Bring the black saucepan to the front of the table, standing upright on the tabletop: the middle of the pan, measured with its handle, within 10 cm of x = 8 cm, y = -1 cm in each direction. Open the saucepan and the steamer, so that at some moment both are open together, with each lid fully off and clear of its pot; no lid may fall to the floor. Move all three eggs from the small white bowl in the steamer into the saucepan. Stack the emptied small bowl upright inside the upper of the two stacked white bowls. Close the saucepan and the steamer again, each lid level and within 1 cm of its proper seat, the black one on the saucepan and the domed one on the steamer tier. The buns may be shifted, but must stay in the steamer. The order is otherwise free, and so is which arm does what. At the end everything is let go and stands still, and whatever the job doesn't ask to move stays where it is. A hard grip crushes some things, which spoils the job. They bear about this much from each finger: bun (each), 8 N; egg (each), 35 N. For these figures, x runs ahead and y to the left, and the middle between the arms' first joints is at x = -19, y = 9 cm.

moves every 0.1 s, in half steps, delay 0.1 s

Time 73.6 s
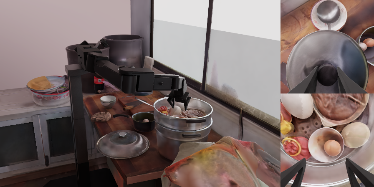C521 R558652595512597522588499452072e486587552 L506675751552585489478501403034e416642798

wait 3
R502502501498490499495
R502506501496480500495
R508510497492474499492
R510510496490468498492
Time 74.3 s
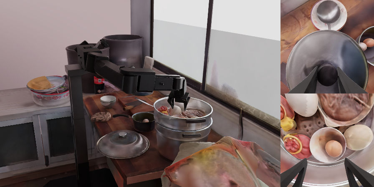C521 R557653595509597522592500462067e487587554 L506675751552585489478501403034e416642798

R513508494490468498492
R515506495491468496492
R515506495491466496495
R513504494491466496500
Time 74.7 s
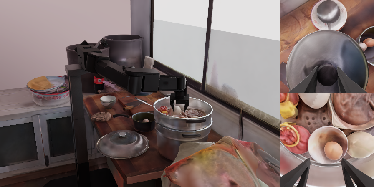C521 R557656595504599516599498487056e492589557 L506675751552585489478501403034e416642798

R515504495493468497500
R512504496493468497500
R512506496491468496500
R509510499492466499500
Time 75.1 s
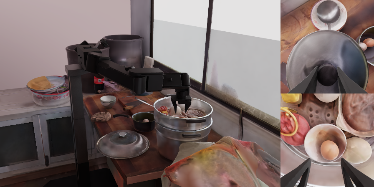C521 R559657594502599511599496513055e497590561 L506675751552585489478501403034e416642798

R509510504494464500500
R510506508494466498500
R504496506488460497500
R503500514490458498500
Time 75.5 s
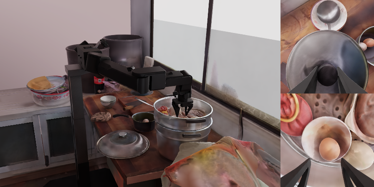C521 R561660591500600505594498535055e500591564 L506675751552585489478501403034e416642798

R498520516491460501500
R498528506490464498500
R494522500493478501500
R495518496494490500500e505486509
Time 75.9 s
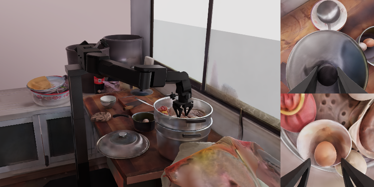C521 R561664593500600501583499556055e503587567 L506675751552585489478501403034e416642798

R503512499e505488509
R499510502
R503512499
R500514500
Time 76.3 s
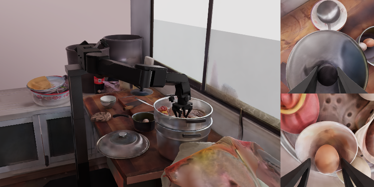C521 R561667593501600500581500559055e504585568 L506675751552585489478501403034e416642798

R498516499
R499518497
R499512497
R498504499
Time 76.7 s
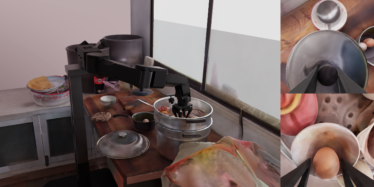C521 R561670593501600499580500559055e504586568 L506675751552585489478501403034e416642798

hold
hold
R500500500500500500495
R500500500500500500495
R500500500500500500492
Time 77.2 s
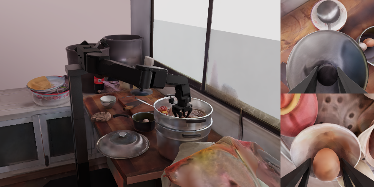C521 R561670593501600499581500559052e504587568 L506675751552585489478501403034e416642798

R500500500500500500492
R500500500500500500492
R500500500500500500492
R500500500500500500495
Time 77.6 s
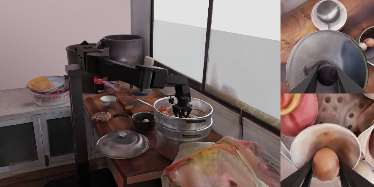C521 R561670593501600499581500559044e504587568 L506675751552585489478501403034e416642798

R500500500500500500495
R500472500503506499506
R502444501506512496500
R507406503509520488500
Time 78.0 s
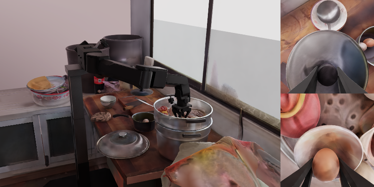C521 R560669593499600499582502557044e504586567 L506675751552585489478501403034e416642798

R508378501513526484500
R488400508516530483500
R474430522516534483500
R462474526512536486500e447478460
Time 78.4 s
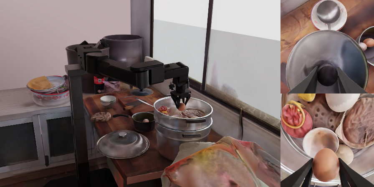C521 R560649600509599509590488541044e498584562 L506675751552585489478501403034e416642798

R448498518506534490500e445476461
R450500512502518494500
R450502529505514493500
R450502545510524491500
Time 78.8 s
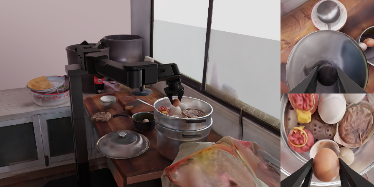C521 R554647607519597512596479520044e490582556 L506675751552585489478501403034e416642798

R446502532507514494500
R442504531507514494500
R445504541510524491500
R444506533509514495500
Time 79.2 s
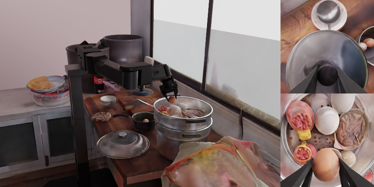C521 R548646616529594515595470501044e486583553 L506675751552585489478501403034e416642798

R439506538508514497500
R446502543510526491500
R445504536509514495500
R438508538506512496500
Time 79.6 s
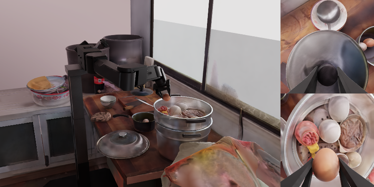C521 R540645625537591517593465485044e483583552 L506675751552585489478501403034e416642798

R448502539510526491500
R448504538507514494500
R441508545506508496500
R451504554510520491500
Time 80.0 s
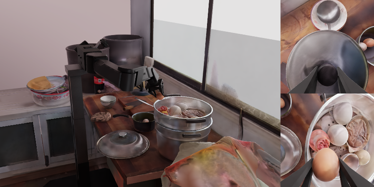C521 R533646631544588515586463466044e485584552 L506675751552585489478501403034e416642798

R448508555509508495500
R441518562509504499500
R455522553512518498500e567548553
R450528562512510503500e570554558
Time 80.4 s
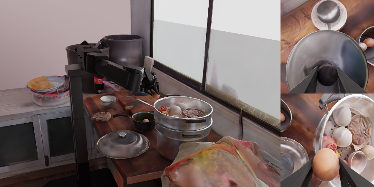C521 R526647639551585513577461450044e494588559 L506675751552585489478501403034e416642798

R448532565515508506500
R464530559516514504500
R459542559513510510500
R459552555514508512500
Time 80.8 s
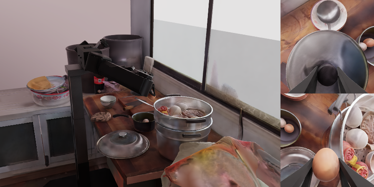C521 R520654650550585515571469437044e508599572 L506675751552585489478501403034e416642798

R471550551517510511500
R474556548516510515500
R480556550516512515500
R485556548516514513500
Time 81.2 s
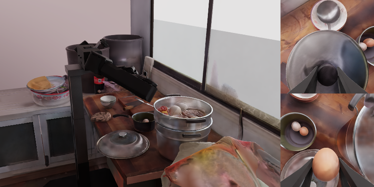C521 R513664660543588521568484429044e514612584 L506675751552585489478501403034e416642798

R483558547516514513500
R484560545516516515500
R486558546516514513500
R487556549516514513500
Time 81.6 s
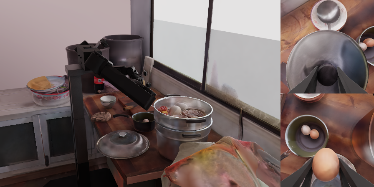C521 R509676669536589528562499422044e512628590 L506675751552585489478501403034e416642798

R487558544516516515500e451594515
R488556547516516513500e443596514
R489560545516518513500
R489556543514516512500
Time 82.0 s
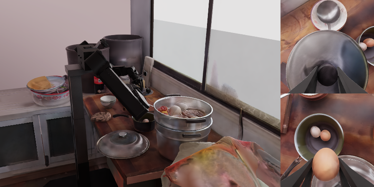C521 R505687679530589535554515417044e504645594 L506675751552585489478501403034e416642798

R491548538513516512500
R493540529511512511500
R495532524510510508500
R500524515507510505500
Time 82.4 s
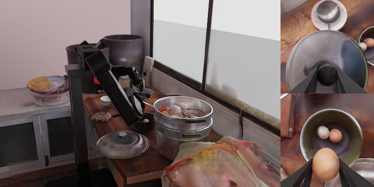C521 R503696686526587541546526415044e495656597 L506675751552585489478501403034e416642798

R499522514505506504500
R499518513505504504500
R501516509503506503500
R499512508503506503500
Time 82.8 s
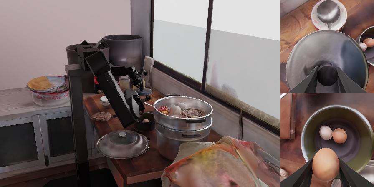C521 R502700689525587543542531414044e491660598 L506675751552585489478501403034e416642798

R497510512503504503500
R498512510503504503500
R501512509504504501500e475518503
R500508504e478514500
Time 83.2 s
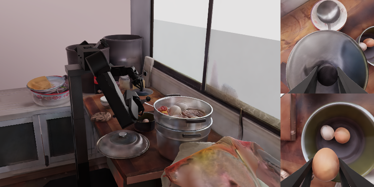C521 R502702691523587544539533414044e489663599 L506675751552585489478501403034e416642798

R502504501
R504498500
R506498500
R506498500
R507498499
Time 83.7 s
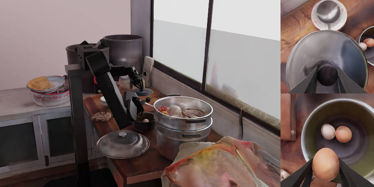C521 R501703691523586545538534414044e486664599 L506675751552585489478501403034e416642798

hold
hold
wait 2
R500516500494498504500
R501532503487498510500
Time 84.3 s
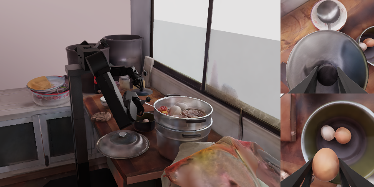C521 R501703691523587544538534414044e487664600 L506675751552585489478501403034e416642798

R506552507479496515500
R509558514474494517500
R509540510481498510500
R506536507486498507500
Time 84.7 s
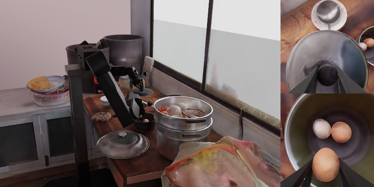C521 R502712692514594532537525411044e491664605 L506675751552585489478501403034e416642798

R499538502485496511500
R500542504485498511500
R508530507489498506500e509502527
R503520503491498507500
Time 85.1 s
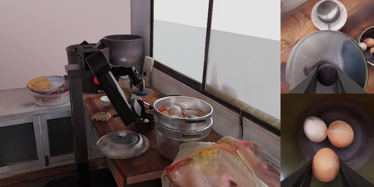C521 R502719693508597524536520409044e493664610 L506675751552585489478501403034e416642798

R504518501494500504500
R506514502495498502500
R503514503495498502500
R504512506495498502500
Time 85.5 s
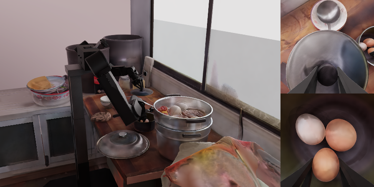C521 R502723692505598520536517408044e493664613 L506675751552585489478501403034e416642798

R501512507497498503500
R502512505497498503500
R501508503
hold
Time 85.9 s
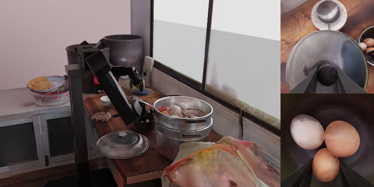C521 R503726693503598517536515408044e493664614 L506675751552585489478501403034e416642798

hold
hold
hold
hold
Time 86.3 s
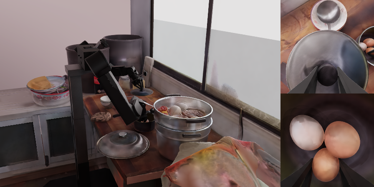C521 R503726693503598517536515408044e493664615 L506675751552585489478501403034e416642798

hold
hold
hold
R497500501499500502514
R497498501499500502509
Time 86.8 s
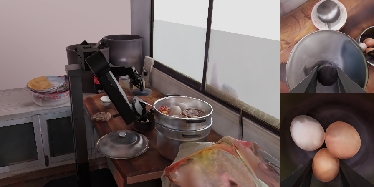C521 R503726693502599517537515408045e494664615 L506675751552585489478501403034e416642798

R500498500500500500506
hold
hold
hold
